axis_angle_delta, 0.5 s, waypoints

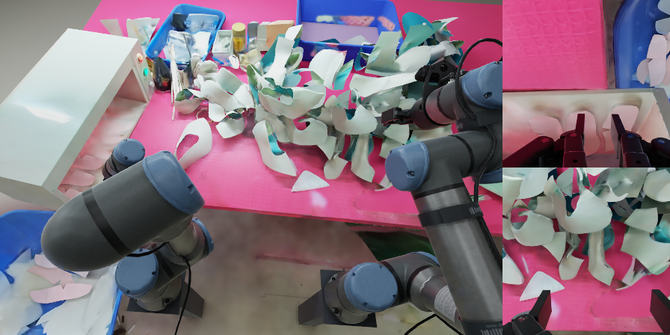R 376 -373 415, 47 -1 -88, -3 -100 0, 87. L 315 528 104, 9 57 -81, -99 16 0, 26. Camera -140 3 1012, 51 2 -86, 6 -100 1

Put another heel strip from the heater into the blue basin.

right gripper: 8.8
left position: 13.1 8.6 -1.3; rotation: 0.82 -0.16 -0.55 11.4; gripper: 2.6
